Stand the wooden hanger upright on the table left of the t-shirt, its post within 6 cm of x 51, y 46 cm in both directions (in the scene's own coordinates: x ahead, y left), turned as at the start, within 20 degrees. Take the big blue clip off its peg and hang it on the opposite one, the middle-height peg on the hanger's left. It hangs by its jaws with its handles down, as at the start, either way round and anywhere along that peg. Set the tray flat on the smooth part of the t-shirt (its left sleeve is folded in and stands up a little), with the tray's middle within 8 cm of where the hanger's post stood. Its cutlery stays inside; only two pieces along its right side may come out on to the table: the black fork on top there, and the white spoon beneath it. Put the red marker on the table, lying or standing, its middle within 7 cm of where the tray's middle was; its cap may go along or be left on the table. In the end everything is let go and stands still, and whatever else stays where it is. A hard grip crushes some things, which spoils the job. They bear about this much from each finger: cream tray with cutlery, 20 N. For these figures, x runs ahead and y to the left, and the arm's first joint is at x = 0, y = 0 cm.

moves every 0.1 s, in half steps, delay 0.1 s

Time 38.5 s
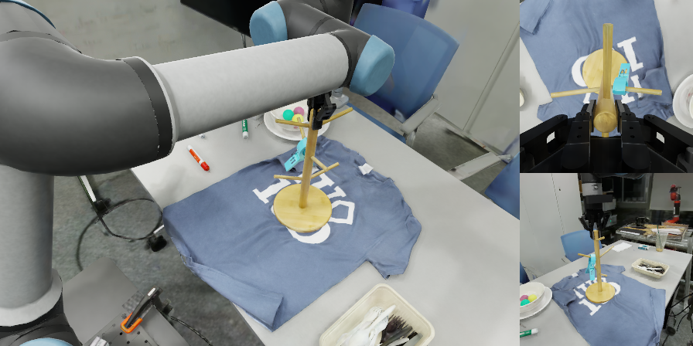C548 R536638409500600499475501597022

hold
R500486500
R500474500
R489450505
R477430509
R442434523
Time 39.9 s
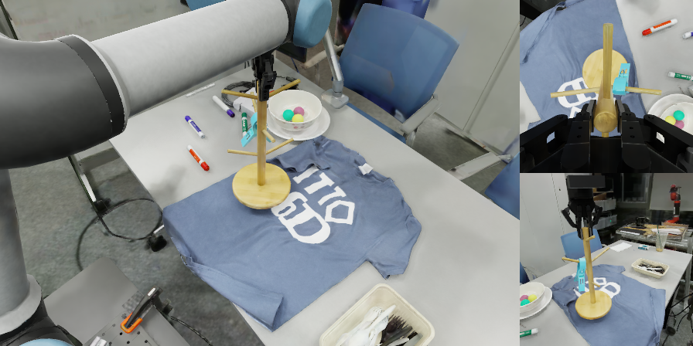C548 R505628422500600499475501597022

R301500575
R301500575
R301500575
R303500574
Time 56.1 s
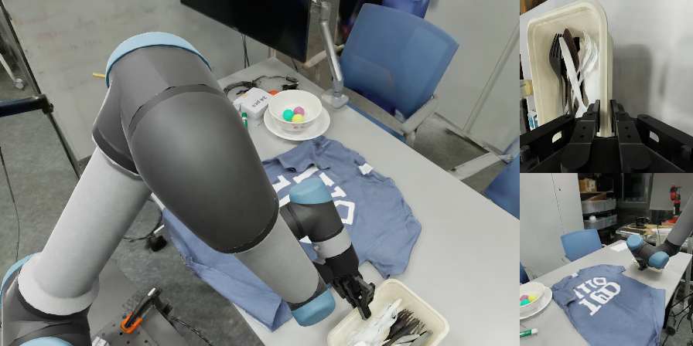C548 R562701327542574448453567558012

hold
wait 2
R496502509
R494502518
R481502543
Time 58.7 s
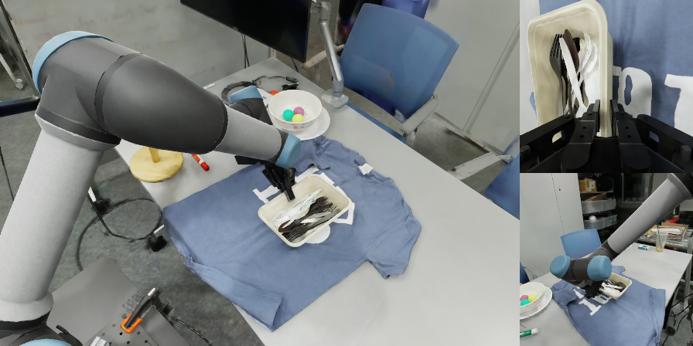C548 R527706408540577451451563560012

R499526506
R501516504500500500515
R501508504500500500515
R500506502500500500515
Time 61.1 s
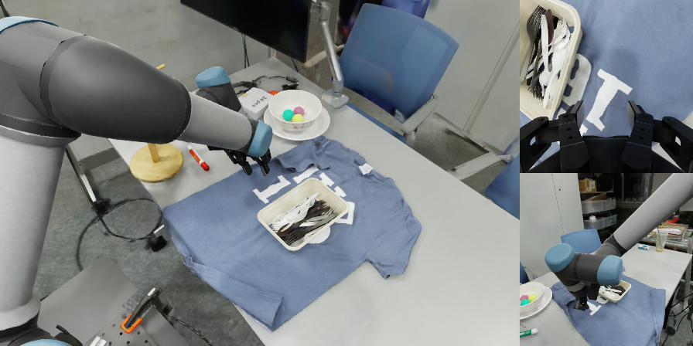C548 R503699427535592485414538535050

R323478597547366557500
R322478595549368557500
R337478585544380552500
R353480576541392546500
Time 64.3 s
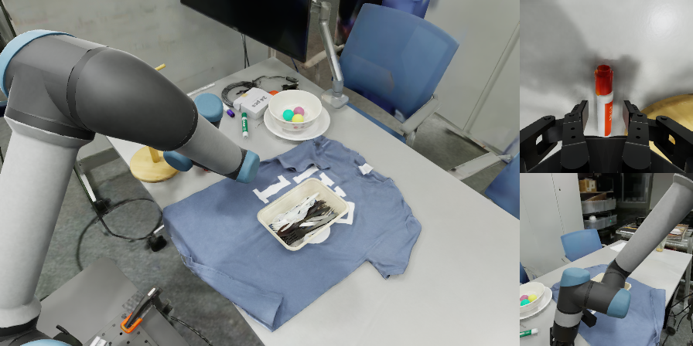C548 R459715455478593530418499443040

R500496502
R500496502500500500468
R500496500500500500482
R500496500500500500483
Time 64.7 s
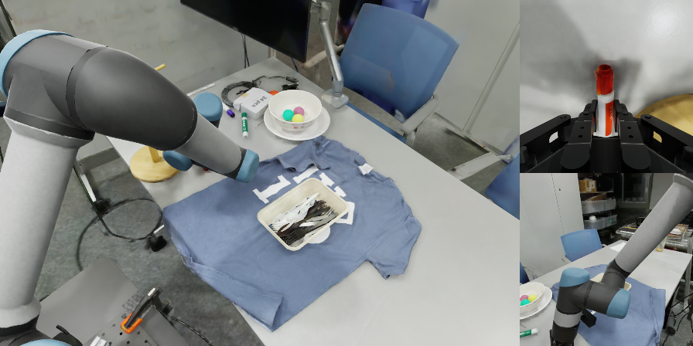C548 R459715455478593530418500443017

R500496500500500500483
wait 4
R502486498
R503472495
R511436485
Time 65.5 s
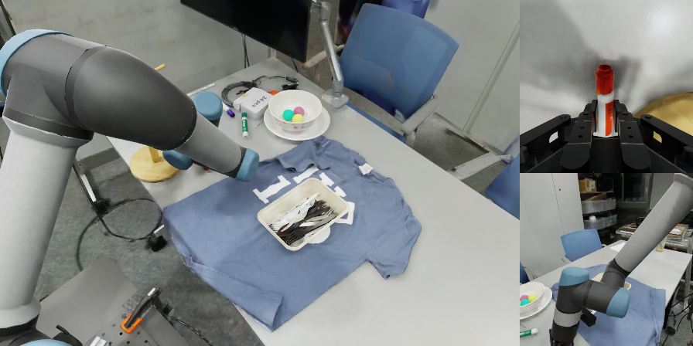C548 R459714455478593530418500443017

R519404475
R543386443
R563376416
R594402379
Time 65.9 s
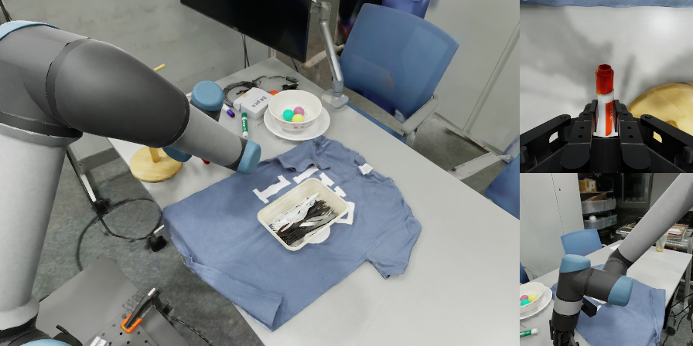C548 R461704452479593530418500443017

R616432349
R634462327
R643482315
R646494308
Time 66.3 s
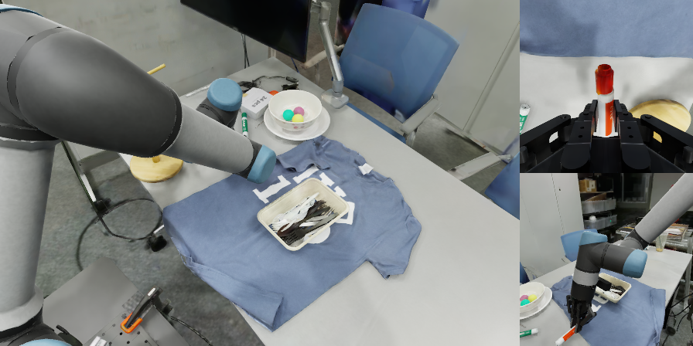C548 R474694436479593530418500443017

R647498306
R649502303
R649502303
R649502301
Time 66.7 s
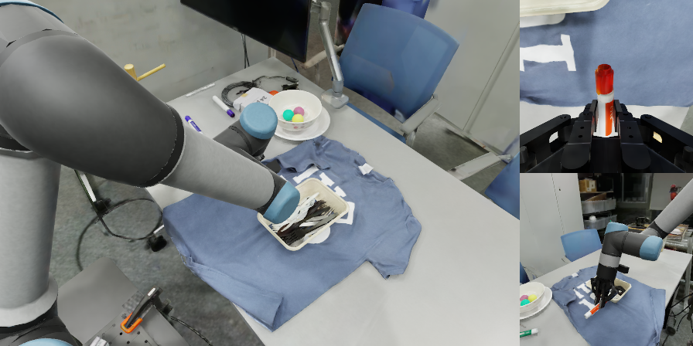C548 R493693413479593530418500443017

R649504301
R649504301
R649504303
R649504303
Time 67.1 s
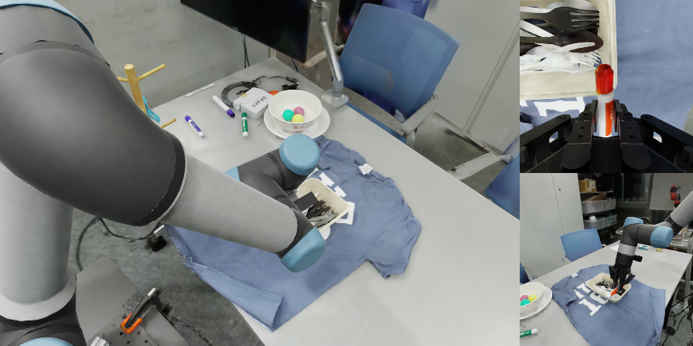C548 R511693390479593530418500443017

R649502303
R649502301
R649502303
R651506303
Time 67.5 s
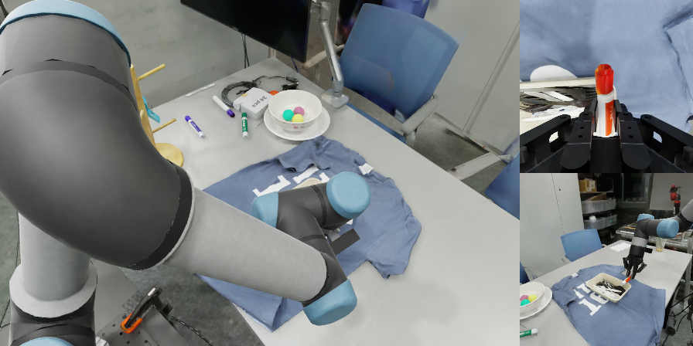C548 R530693367479593530418500443017

R651512303
R644526310
R638540318
R625560333
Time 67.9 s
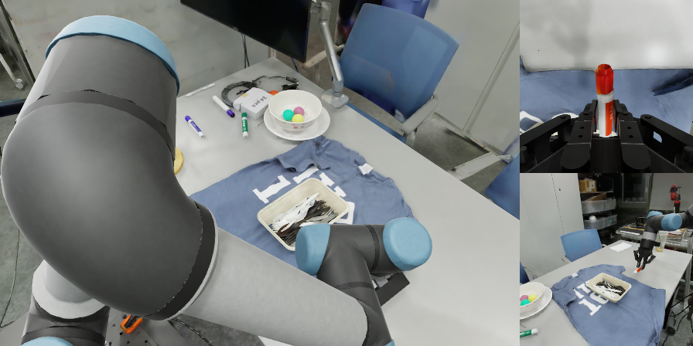C548 R548694344479593530418500443017

R614576348
R595590373
R581600392
R556592422
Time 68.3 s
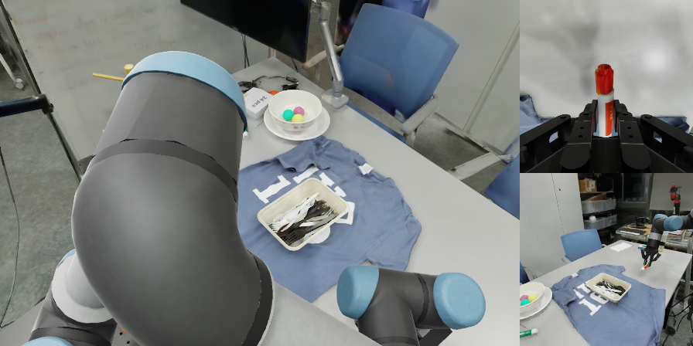C548 R562701325479593530418500443017

R537580447
R522566469
R511554483
R506538490
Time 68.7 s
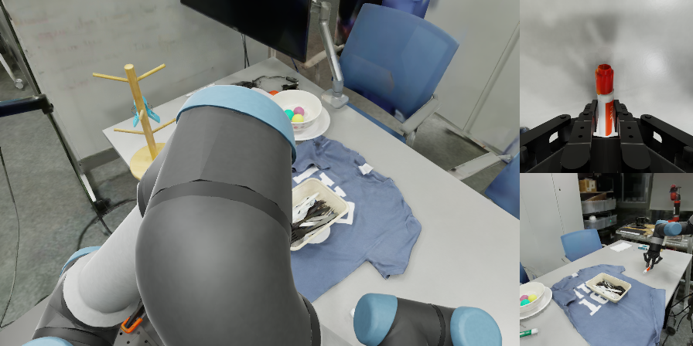C548 R568710318479593530418500443017

R503526495
R501516496500500500528
R501510496500500500528
R499508496500500500528
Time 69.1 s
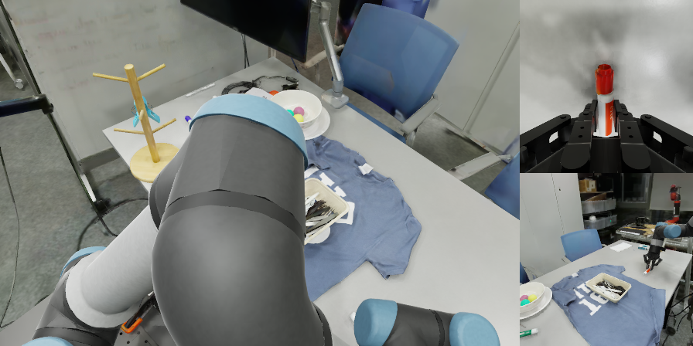C548 R568713317479593530418500443017

R500506498500500502528
R500504498500500502525
R500502500500500502511
hold
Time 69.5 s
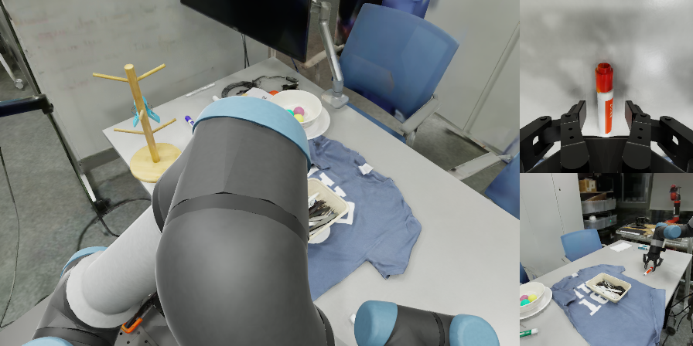C548 R568714317478593530418500443045

hold
R498488500
R498476500
R500442500
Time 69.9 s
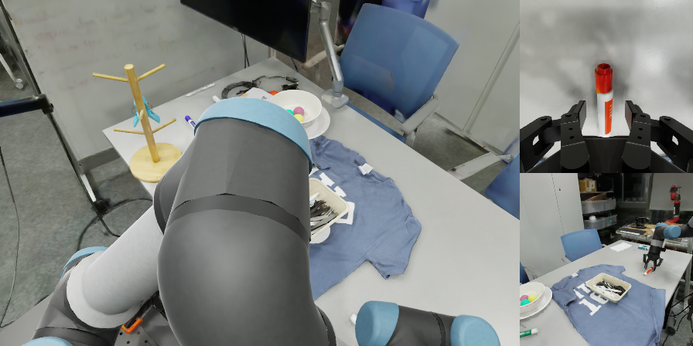C548 R568714317478593531418499443045

R500410500
R502384502
R502368502
R502382502
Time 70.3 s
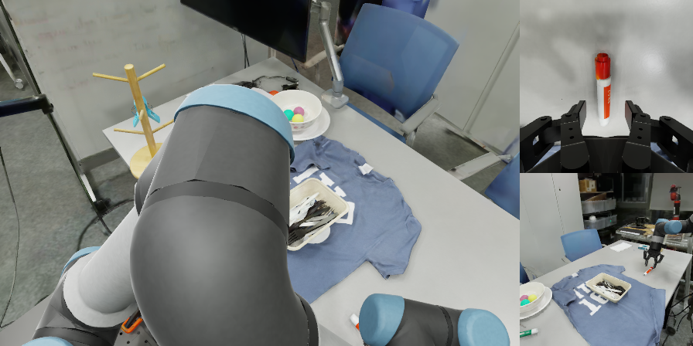C548 R568706317477592531418499443045

R502402502
R502432502
R502456502
R502472502
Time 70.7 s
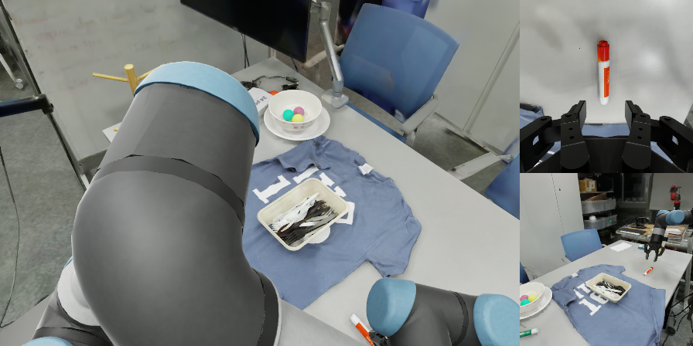C548 R568694317477592531418499443045

R502482502
R500490500
R500496500
hold
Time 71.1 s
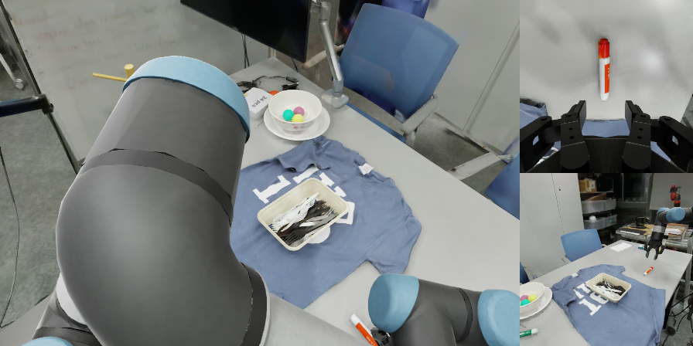C548 R568691317478593531418499443045

hold
R498504500
R498504500
R498504500
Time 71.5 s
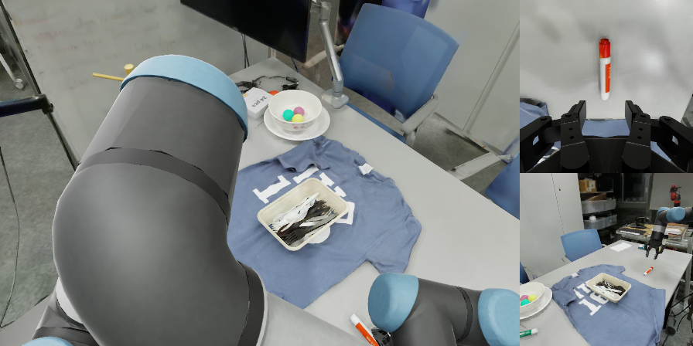C548 R568691317478593531418499443045

R498504500
R498504500
hold
hold
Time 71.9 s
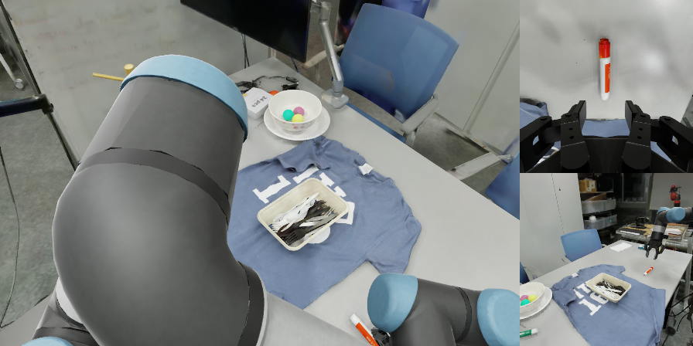C548 R568691317478593531418500443045

hold
hold
hold
hold
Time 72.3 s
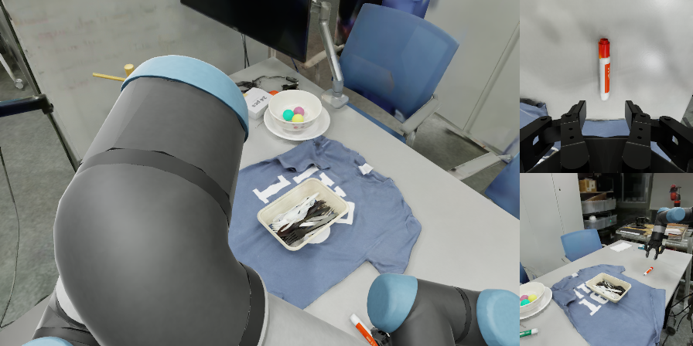C548 R568691317478593531418499443045

hold
hold
hold
hold
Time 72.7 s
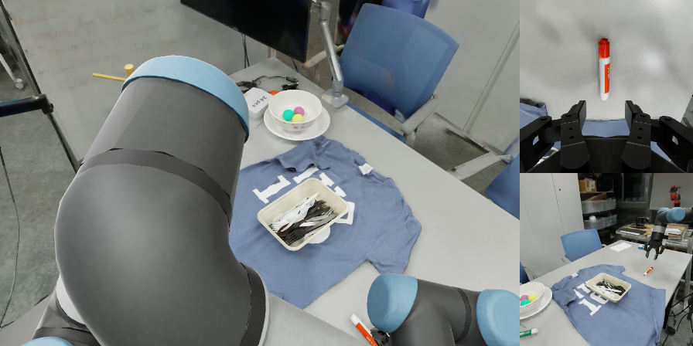C548 R568692317478593531418499443045

done
